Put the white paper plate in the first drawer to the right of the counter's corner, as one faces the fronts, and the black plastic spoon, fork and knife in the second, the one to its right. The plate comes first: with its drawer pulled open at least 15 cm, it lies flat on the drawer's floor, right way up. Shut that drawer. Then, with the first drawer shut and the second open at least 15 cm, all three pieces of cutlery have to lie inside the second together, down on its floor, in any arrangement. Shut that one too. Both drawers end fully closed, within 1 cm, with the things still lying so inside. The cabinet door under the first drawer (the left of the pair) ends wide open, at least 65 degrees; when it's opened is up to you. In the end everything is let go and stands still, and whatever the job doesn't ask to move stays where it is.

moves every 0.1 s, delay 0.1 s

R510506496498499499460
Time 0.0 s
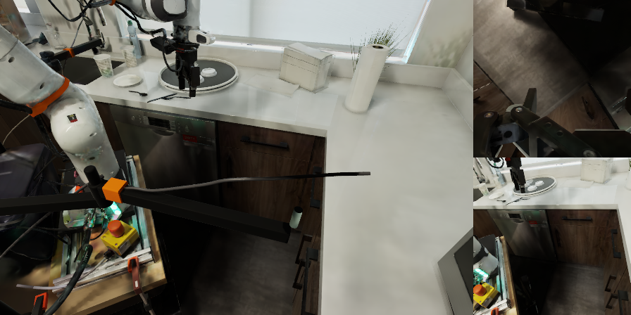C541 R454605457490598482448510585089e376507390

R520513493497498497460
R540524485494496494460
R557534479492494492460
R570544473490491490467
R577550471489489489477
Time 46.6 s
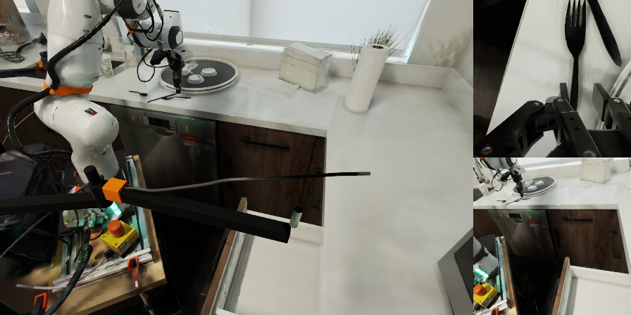C541 R428643543493600500494500600031e414522438

R501501498
R501500498
R501499498
R501499498
hold
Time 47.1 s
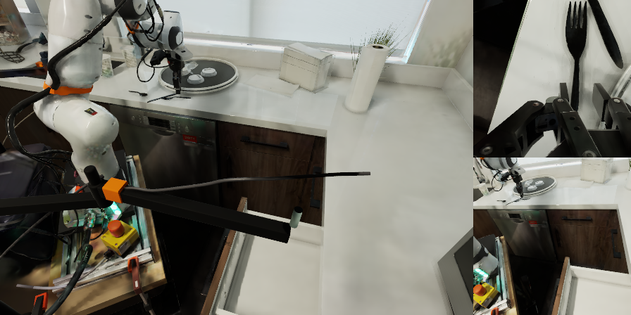C541 R428643543493600499494501600031e414523439

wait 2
R499508500501498500500
R497517501501496500500
R497523501501496500500
R497527502501496499500
R499523504502496499500
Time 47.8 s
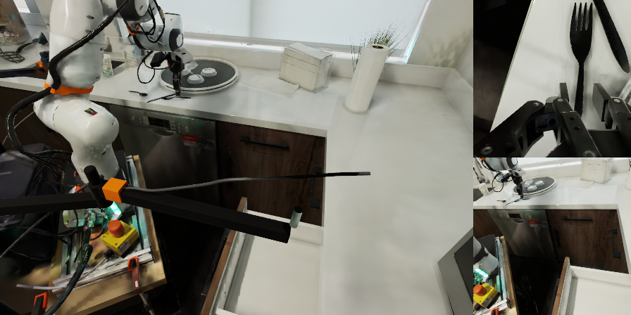C541 R428647542492600497493503600031e415524440

R499518505503497499500
R500512505503497499500
R500508505503497498500
R501505505503497498500
R501504505503498498500
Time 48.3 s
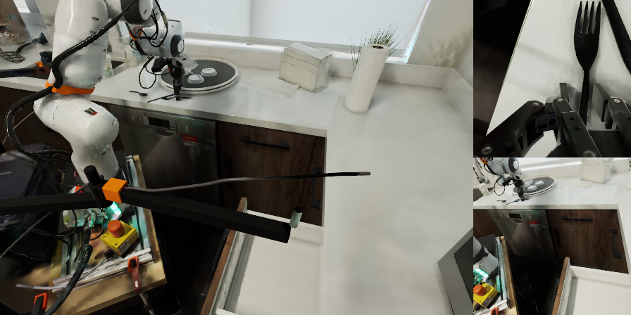C541 R427651542492600496492503600031e416526442

R500504505503498498500
R500504505503498498500
R500504505503498498500
R500504504503498498500
R500504503502498499500
R500504500
R501503498
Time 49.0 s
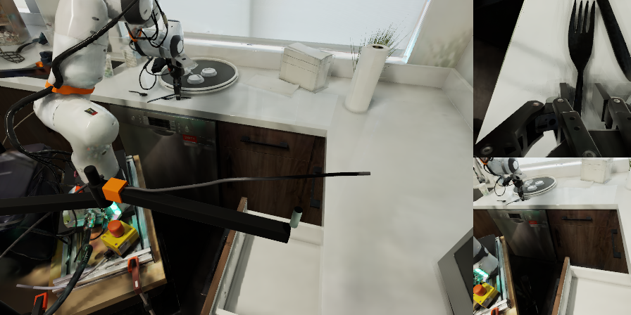C541 R427652544493600499491500600031e416526442

R501503498
R501503497
R501503497
R501503497500500500470
R501502497500500500470
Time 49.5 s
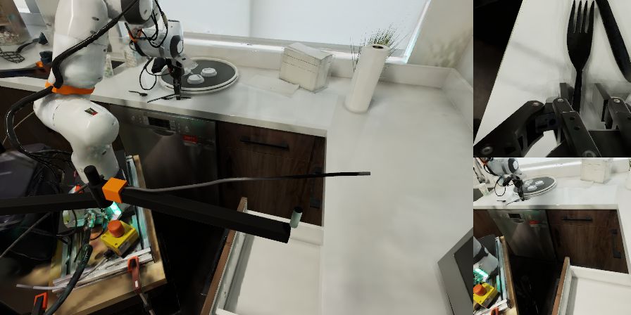C541 R427651544493600499490500600028e416526442

R501502496500500500473
R500503497500500500482
R499500496500500500492
R499500496499500500493
R499492496499500500493
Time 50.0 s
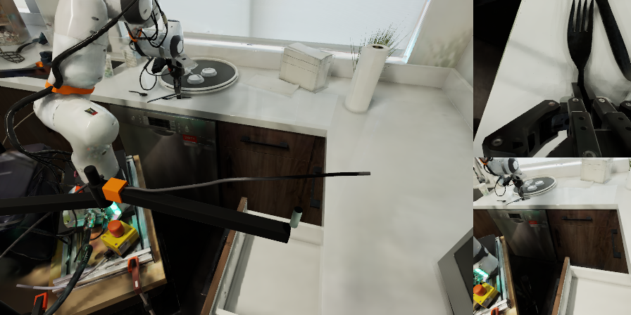C541 R427651544493600500490500600008e416525441

R499485496
R499471496
R499457496
R499450495
R498447495
R495458495
R493471495499500503493
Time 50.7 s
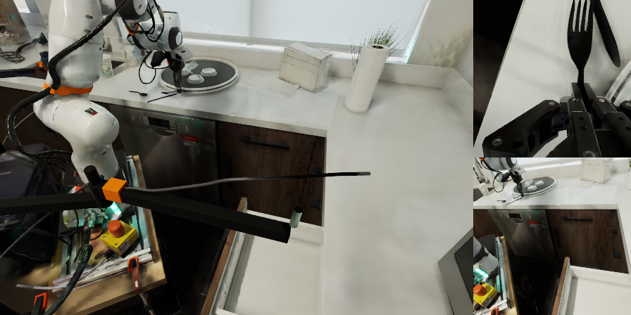C541 R429641544496600501490499599008e414522439

R492482495498500503493
R492487495498501504493
R492489495498501504493
R493489496498501504493
R495488497
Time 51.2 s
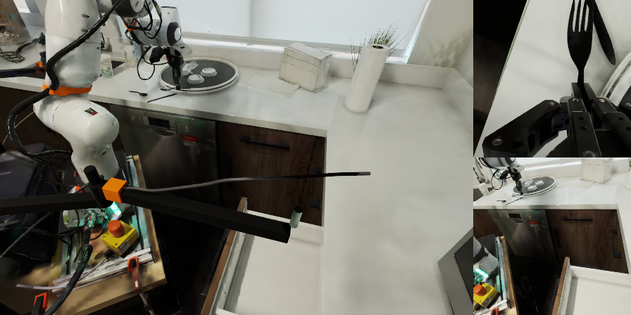C541 R428639543495600500490500600008e413521437

R498489498
R500492499
R501497500
hold
R500503500
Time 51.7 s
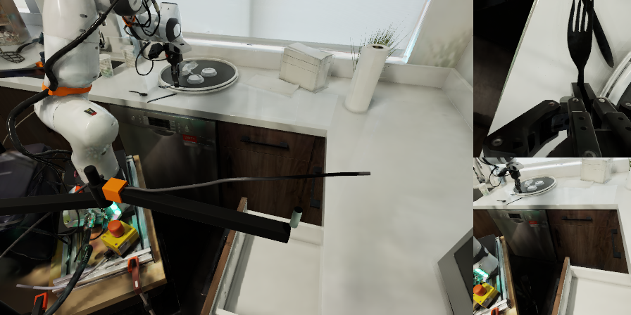C541 R427636543493600499490500600008e413520436

R500503501
R500503501
R500503501
R500503501
R500503501
R500502501
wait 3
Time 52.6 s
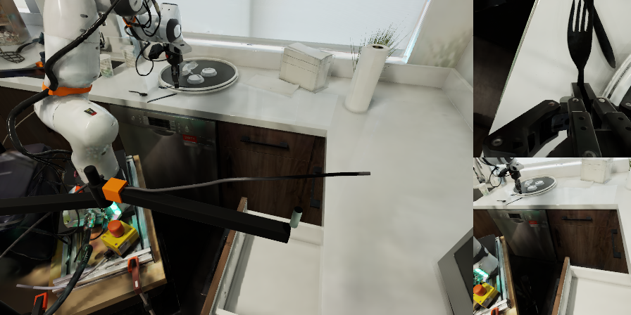C541 R427636543493600499490501600008e413520435

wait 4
R510500488
R519500475500502501493
R531500458500504501493
R538498444499505502493
R544496429500505501493
R548494419500506501493
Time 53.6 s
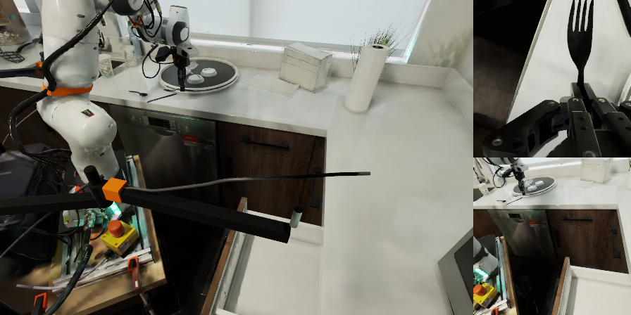C541 R438638532489599497494502600008e415518430

R550494412500506501493
R550494409500507501493
R548495408500507500493
R546496409500507500493
R544496409500506500493
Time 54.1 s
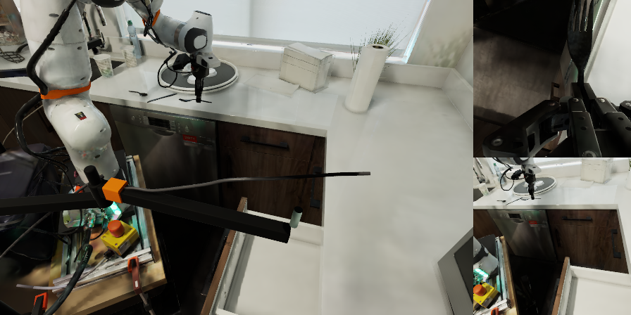C541 R461637502485599496502504600008e414512418

R543497410500506500493
R541497411500506500493
R540498411500506500493
R538498411500506500493
R536499411499506500493
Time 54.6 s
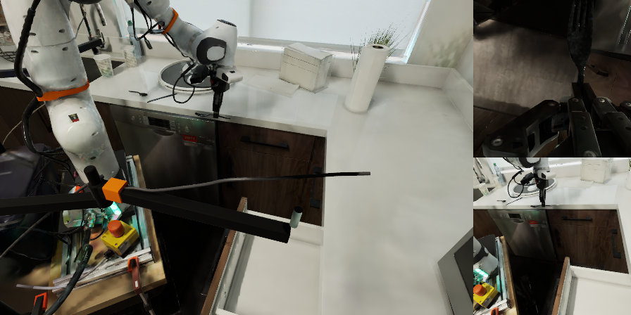C541 R481638470483599496509505599008e413509408

R535499410499505499493
R534500410499505499493
R534501408498504498493
R533502407498504497493
R532503407498503497493
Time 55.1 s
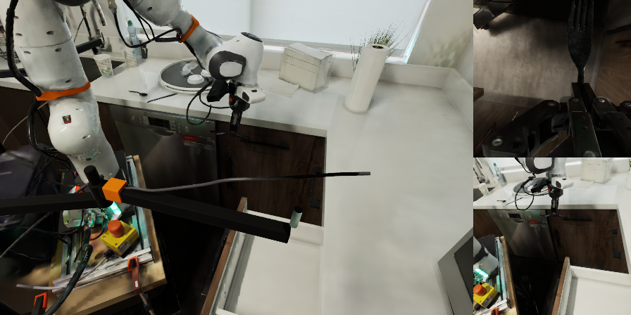C541 R497639437483598498517505598008e415509402

R531505408498503496493
R531508408499503495493
R531511408499502495493
R531514407499502495493
R532515407498502495493
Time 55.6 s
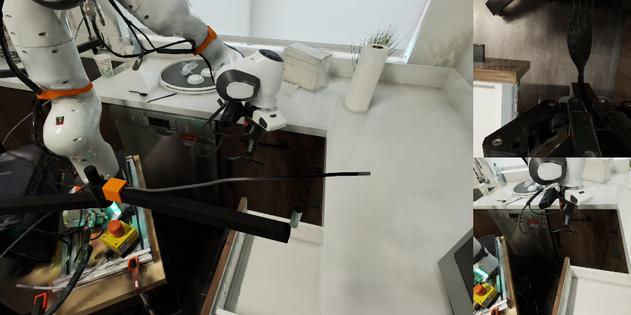C541 R509641403486599500523503597008e419510396

R532516408498502495493
R533518410499502495493
R533520412499502495493
R534522413500503495493
R533527417500503496493
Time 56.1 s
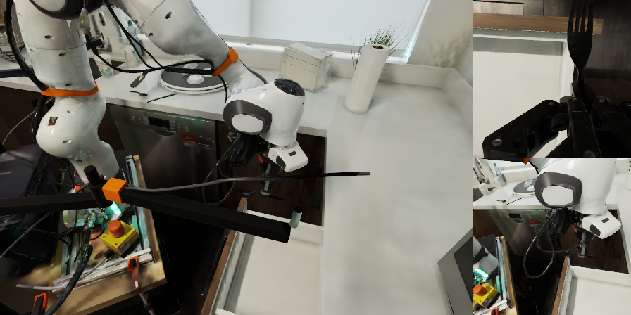C541 R519647369492600501526501596008e429514390

R533532420500503496493
R529537435500502497493
R525541449499501497493
R519550470
R515558485
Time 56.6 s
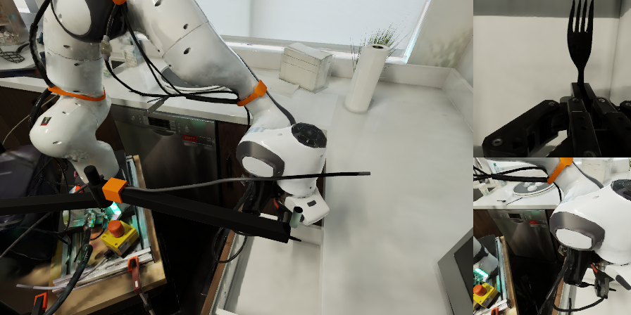C541 R527659345495600502529499596008e443524384

R514564494
R514566497
R514557495
R514547493
R513531493
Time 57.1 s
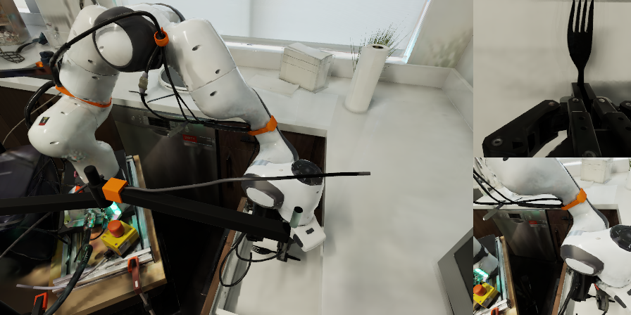C541 R529682345494600502529500596008e454535382

R511519493
R510508495
R508501496
R506498497
R505498497
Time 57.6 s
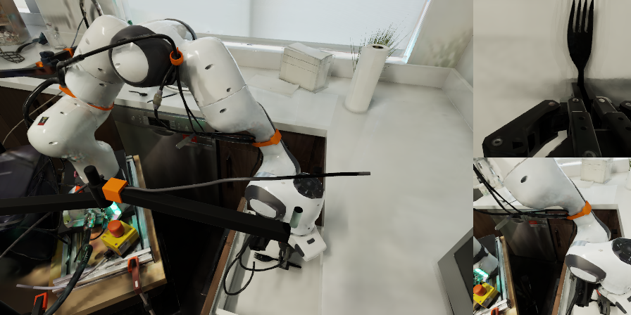C541 R531687344494600502529500596008e458541381

R504498497
R503499497
R503499498
R502499499
hold
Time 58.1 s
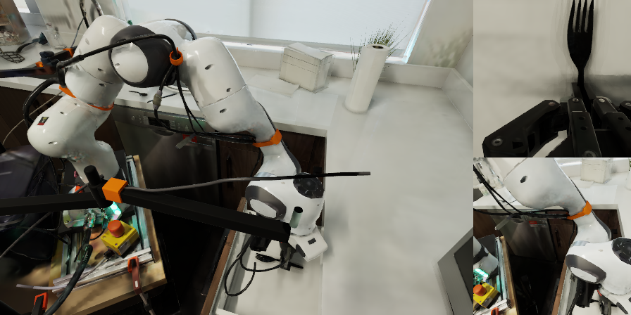C541 R532687343496600501529500596008e458541381

hold
hold
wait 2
R499500500500500500527
R499500500500500500527
R499500500500500500525
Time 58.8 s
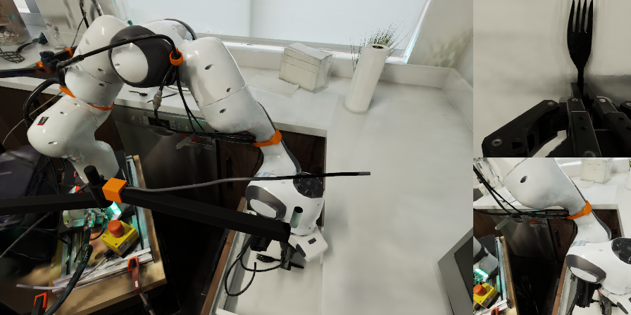C541 R532687343496600501529500596018e458541381

R499500500500500500516
R499500500500500500507
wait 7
R499487501
R499474502
R496454511500498501500
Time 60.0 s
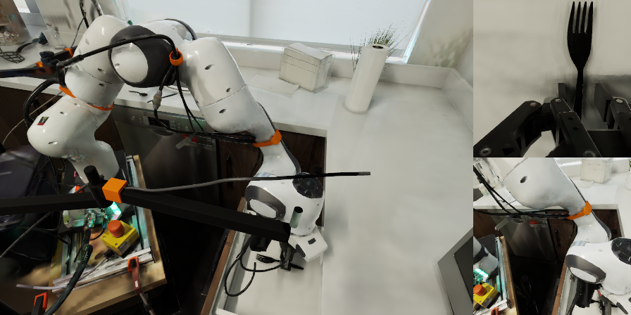C541 R533686343497600501529500596034e456538381

R491436520500497503500
R480429539499493506500
R471427554498490508500
R461440571497488510500
R454452581496487511500
